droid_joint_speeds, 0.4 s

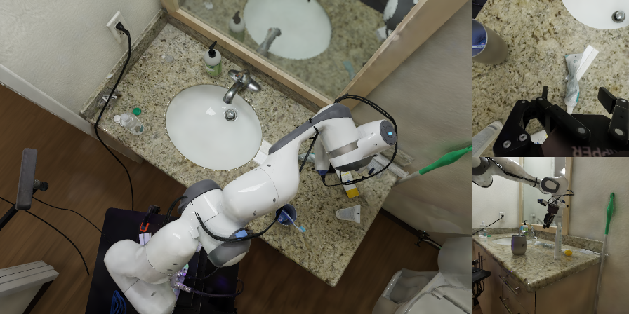R joints -41 45 -16 -62 20 88 24, 462 -495 145, -5 34 -94, 99 13 0, 82. Camera 211 -250 1241, 19 3 -98, 14 -99 0

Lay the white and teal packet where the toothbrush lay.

[0.01, -0.13, -0.02, -0.10, -0.02, -0.02, -0.01, 0.00]
